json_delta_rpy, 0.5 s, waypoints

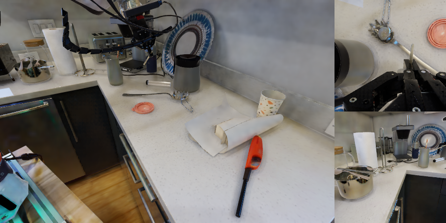R 652 -92 214, 2 -45 -89, -87 44 -24, 4. Camera 67 -597 405, 68 48 -55, 57 -82 0

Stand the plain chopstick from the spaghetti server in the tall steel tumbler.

{"arm": {"position": {"x": 21.7, "y": 115.5, "z": 112.9}, "rotation": {"roll": -27.1, "pitch": 9.9, "yaw": 23.2}, "grip": 0.00}}
